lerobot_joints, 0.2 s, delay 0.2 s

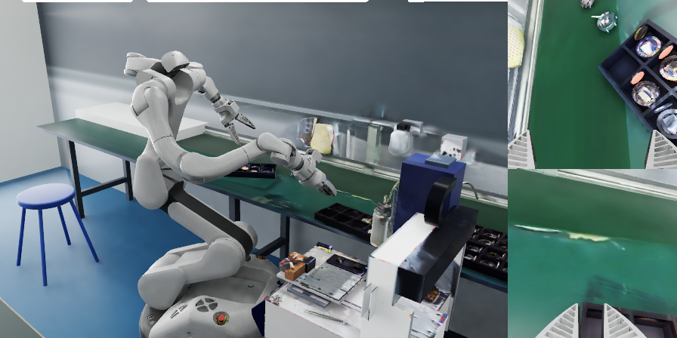R joints -33 -22 -43 -97 2 -51 40, 635 91 84, 44 60 -67, 89 -40 23, 22. L joints 171 -15 -68 -167 -13 20 -32, 115 504 163, 54 28 -79, -31 -81 -50, 119. Camera 921 -1608 806, -32 88 -34, 94 34 0
{"right_j1.pos": -33.3, "right_j2.pos": -21.6, "right_j3.pos": -42.8, "right_j4.pos": -96.6, "right_j5.pos": 2.0, "right_j6.pos": -50.9, "right_j7.pos": 39.6, "right_grip.pos": 18, "left_j1.pos": 171.5, "left_j2.pos": -14.8, "left_j3.pos": -68.4, "left_j4.pos": -167.3, "left_j5.pos": -13.4, "left_j6.pos": 20.5, "left_j7.pos": -32.1, "left_grip.pos": 99}

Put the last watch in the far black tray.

{"right_j1.pos": -29.6, "right_j2.pos": -19.6, "right_j3.pos": -37.7, "right_j4.pos": -80.2, "right_j5.pos": -0.6, "right_j6.pos": -43.4, "right_j7.pos": 37.9, "right_grip.pos": 19, "left_j1.pos": 171.5, "left_j2.pos": -14.8, "left_j3.pos": -68.4, "left_j4.pos": -167.3, "left_j5.pos": -13.4, "left_j6.pos": 20.5, "left_j7.pos": -32.1, "left_grip.pos": 99}
